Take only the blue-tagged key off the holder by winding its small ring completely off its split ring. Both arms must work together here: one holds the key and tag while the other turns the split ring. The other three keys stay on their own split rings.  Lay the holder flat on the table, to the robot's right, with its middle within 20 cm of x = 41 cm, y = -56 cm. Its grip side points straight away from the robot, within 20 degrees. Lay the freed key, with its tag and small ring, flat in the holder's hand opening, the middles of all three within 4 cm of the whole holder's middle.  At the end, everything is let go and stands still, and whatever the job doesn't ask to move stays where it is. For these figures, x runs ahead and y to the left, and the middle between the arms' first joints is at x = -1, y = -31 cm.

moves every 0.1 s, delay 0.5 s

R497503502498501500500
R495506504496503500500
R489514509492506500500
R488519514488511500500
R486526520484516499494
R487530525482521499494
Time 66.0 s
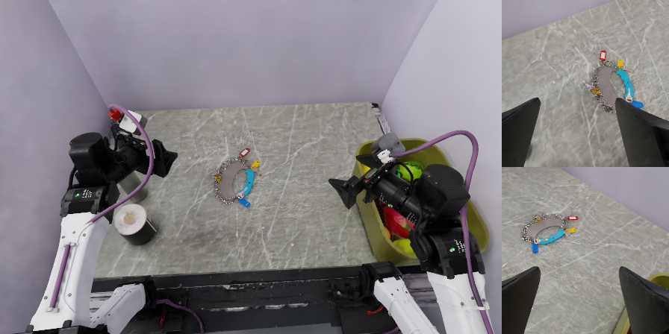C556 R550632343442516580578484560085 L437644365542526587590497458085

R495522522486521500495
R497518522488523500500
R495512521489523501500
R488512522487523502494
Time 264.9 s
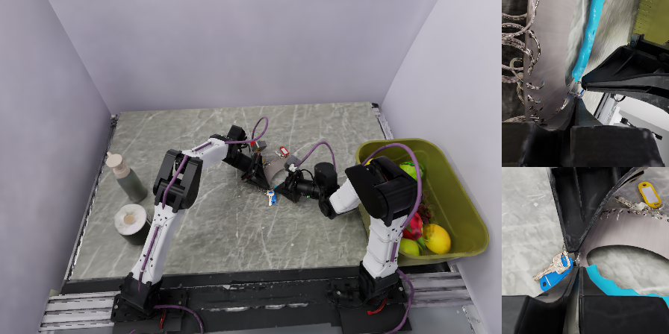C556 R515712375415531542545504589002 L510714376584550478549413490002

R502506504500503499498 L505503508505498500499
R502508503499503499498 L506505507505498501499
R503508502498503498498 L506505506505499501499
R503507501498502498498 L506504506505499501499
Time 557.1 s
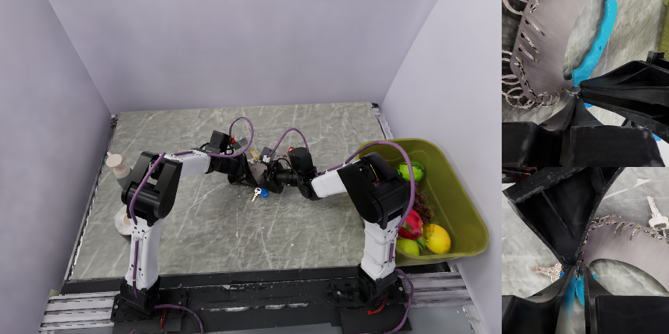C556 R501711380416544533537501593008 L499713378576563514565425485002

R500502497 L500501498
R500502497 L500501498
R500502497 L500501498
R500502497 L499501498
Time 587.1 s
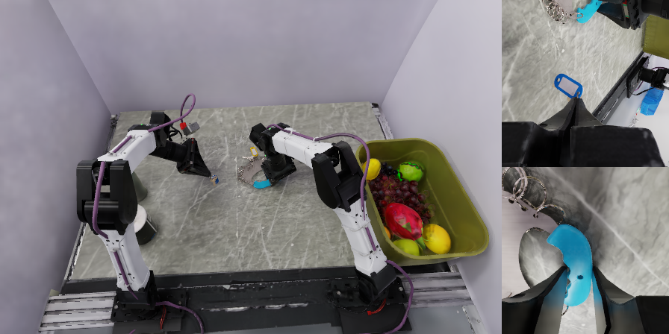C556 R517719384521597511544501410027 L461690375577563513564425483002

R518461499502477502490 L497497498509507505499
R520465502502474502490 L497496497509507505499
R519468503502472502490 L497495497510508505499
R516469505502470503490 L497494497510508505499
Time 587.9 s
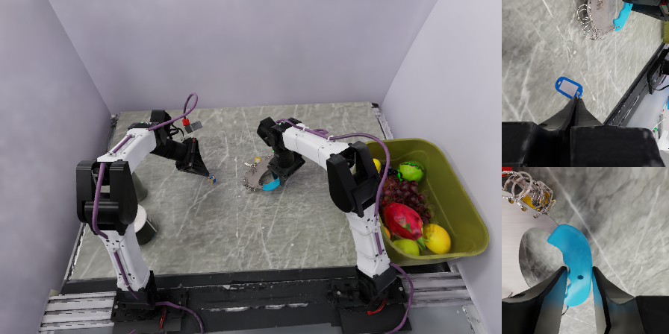C556 R526707380520597515572496431027 L459690376574566514566434465002

R506472508503468506490 L496496497509507505499
R504476508503468506490 L496497496509508505499
R501480508503469506490 L496499496509508506499
R498482509504470506490 L496499496509508506499
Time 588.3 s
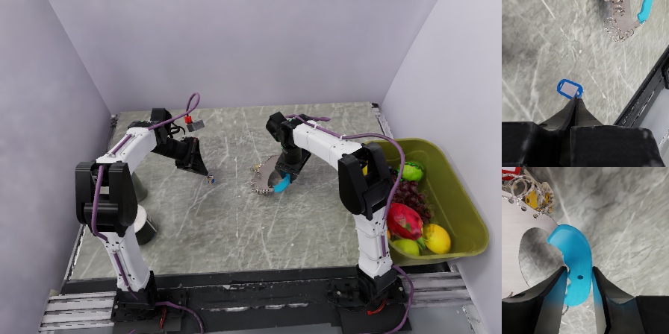C556 R531702380515597518588495453027 L458689376571568515567441454002

R496482510504470506490 L496498495509507506499
R495482511504469507490 L496498495509507506499
R494482511504469507490 L496499495508507506499
R493482512505469507490 L496501494508507506499
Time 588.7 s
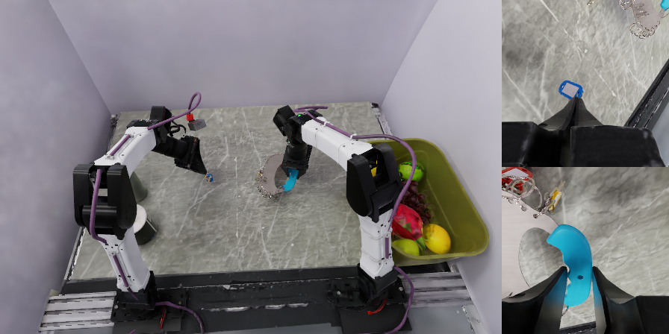C556 R533699380510598519597495476027 L458689377570570516566447446002

R491481512505468508490 L495503494507507506499
R490481513505468508490 L495504493507507506499
R488481512505468508490 L495503494508507505499
R487480513505468508490 L495504494508508505499
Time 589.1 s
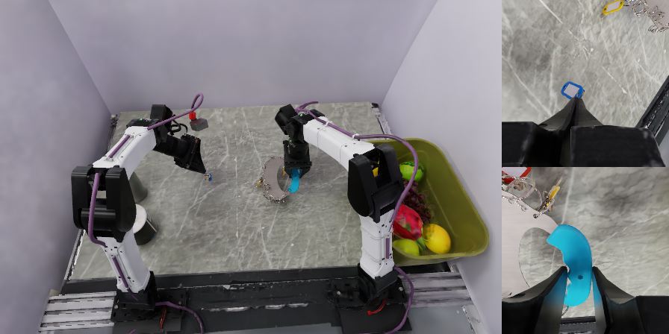C556 R533699380504598518600495504027 L457687377567571519564456437002

R485480513505468508490 L496504495509508505499
R482480514505468509490 L496503497509508506499
R481482511504469508490 L496504496509507506499
R480486508503470507490 L496503497510507506499
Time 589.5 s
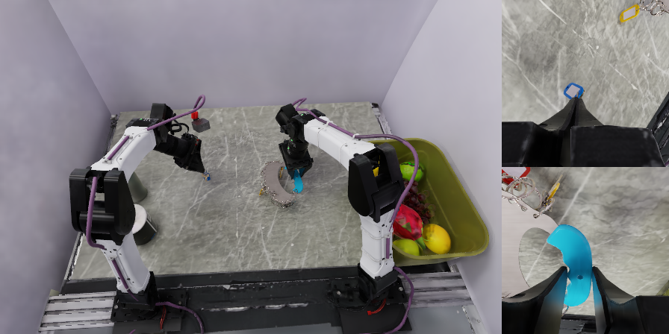C556 R533699380498599516593496535027 L456687377565573520561465429002

R480490507502470507490 L496503497510507506499
R477493505501469506490 L496503499510507505499
R475496504500468506490 L496503500510507505499
R474498504499467506490 L495504499510507505499
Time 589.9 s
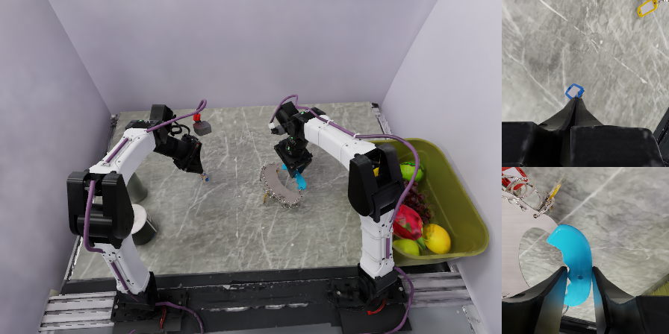C556 R531697382491598517582498557027 L456686377564574521557473423002

R473499502499467506490 L495504498510507506499
R474499501499468506490 L496503498510507506499
R473498499499468506490 L497502499509507505499
R473497498499468507490 L497503500509506505499
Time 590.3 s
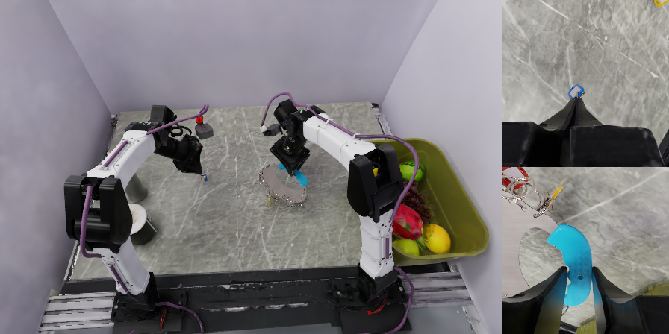C556 R528696382486598514562498578027 L455686376562575523552483416002

R473498498498468507490 L496504500507505504499
R473499497498468506490 L497505499505504504499
R477503499498473506490 L498504499504502503499
R480506501498477506490 L498504499502501502499
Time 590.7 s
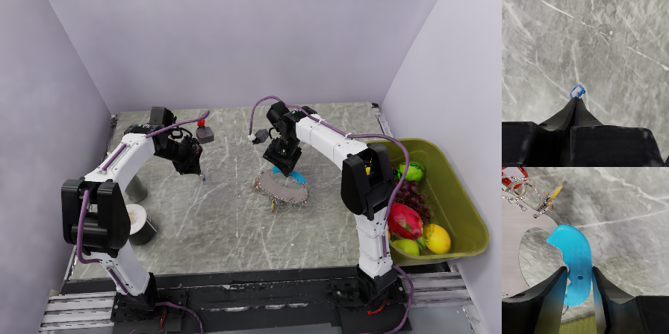C556 R524698381483598510541498591027 L454686376560576525547492412002

R487511506498484506490 L499504498
R491514511498489506490 L498504498
R492513512498492506490 L499504498
R492512514499494507490 L499502499
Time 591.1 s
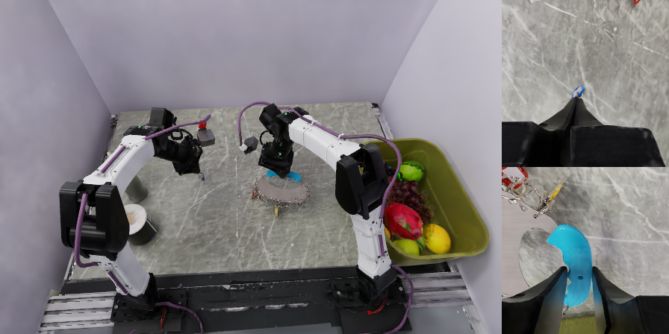C556 R518699380481598504514499599027 L453686377559576527544498410002

R493508515500497507490
R494506516500498508490
R494505516500499507490
R493505514500499507490
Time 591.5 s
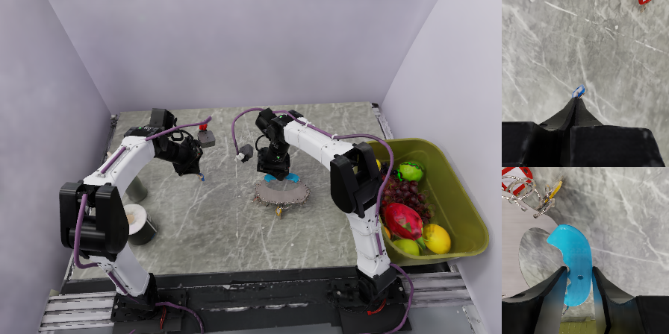C556 R518704380482598499501501600027 L453686376558577527543499410002

R493505514500499507490
R493504514500500507490
R493502513500500507490
R492501511500500507490
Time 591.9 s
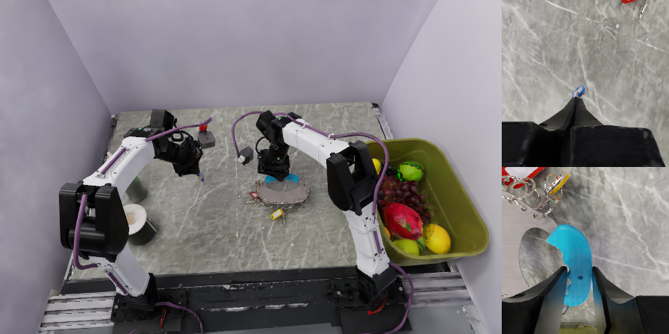C556 R518707382481598499498501600027 L453686376558577528543500410002

R491498510500500507490
R490497509500500507490
R491497509500500507490
R490497509500500507490
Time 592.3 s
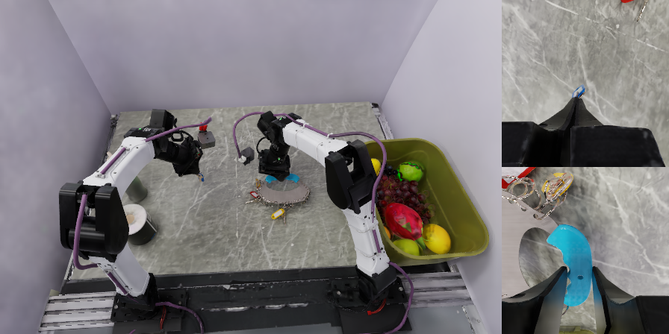C556 R519709383482598498498501600027 L453686376558577528543500410002

R492497507500500506490
R495498504500500504490
R497499501
R498500500
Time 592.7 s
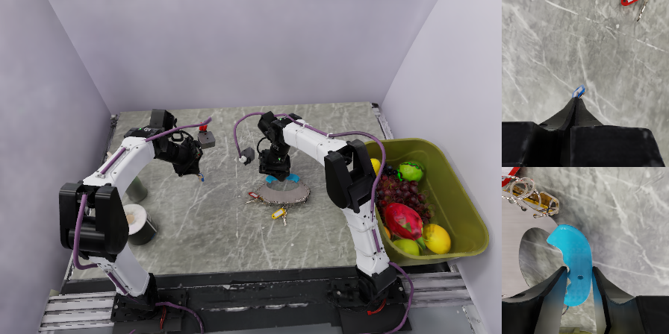C556 R519710384481598498498501600027 L453686376558577527543500410002

hold
hold
hold
R503507506
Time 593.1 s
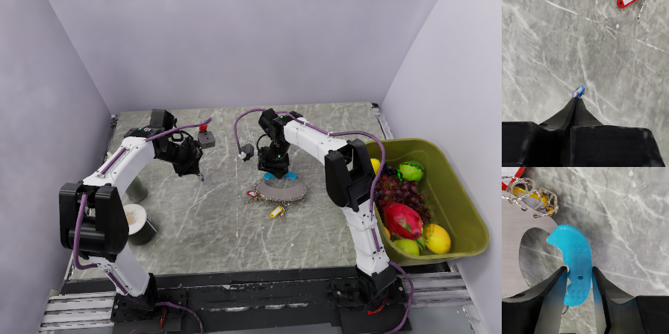C556 R517709386476597498498501600027 L453686376558577527543500410002

R506515513
R509519518
R511519520
R510514520
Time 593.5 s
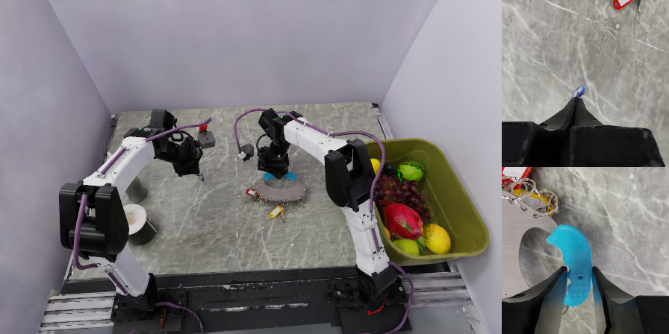C556 R517709386476597498498502600027 L453686376558577527543500410002

R508509520
R506507518
R507508516
R508508512
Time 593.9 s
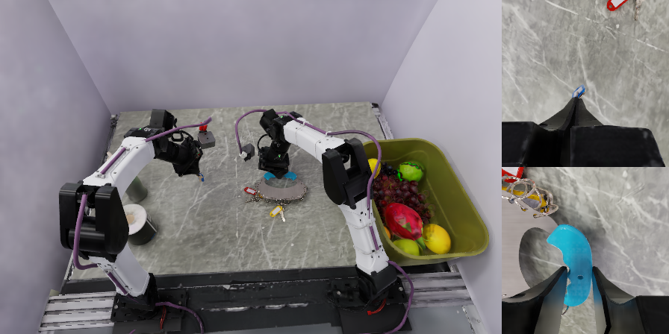C556 R519714390476597497499503600027 L453686376558577527543500410002

R508508509
R508508507498499498490
R507509508
R507509508
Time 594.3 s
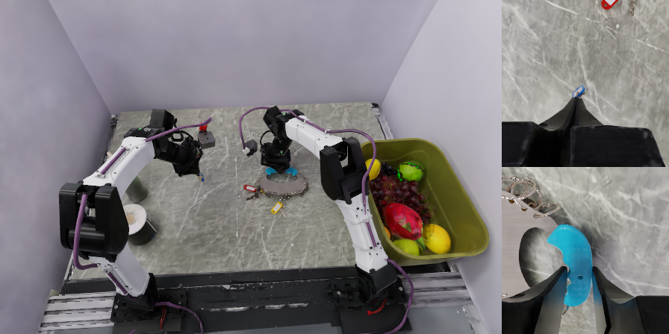C556 R519716397474597500499500600027 L453686376558577527543500410002

R507509508
R507509507
R507509506
R507509507
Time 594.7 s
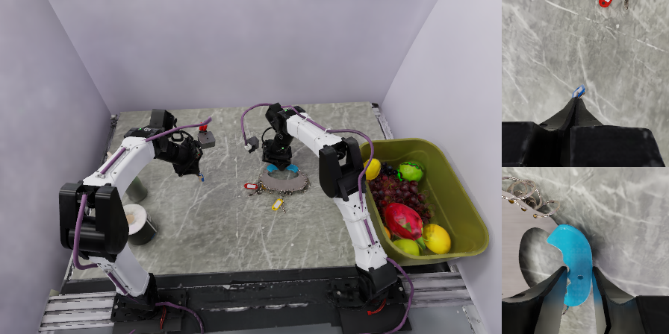C556 R521717400474597498499502600027 L453686376558577527543500410002

R506509506
R506509505
R506509504
R505509504
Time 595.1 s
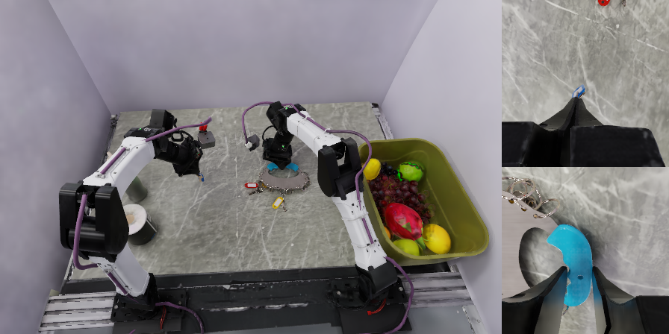C556 R521717401474597497499503600027 L453686376558577527543500410002

R505509504
R505509504
R504509503
R503509502
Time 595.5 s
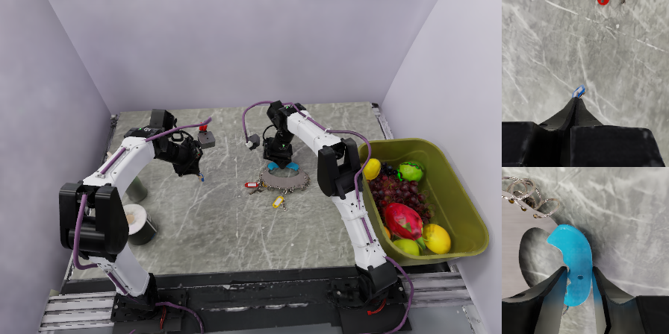C556 R521717402474597497499503600027 L453686376558577527543500410002

R503509502
R504507502
R505505502
R506500501
R507496501
R510492500
R513489500
R518489499
R523488499
R526489497
R528489497
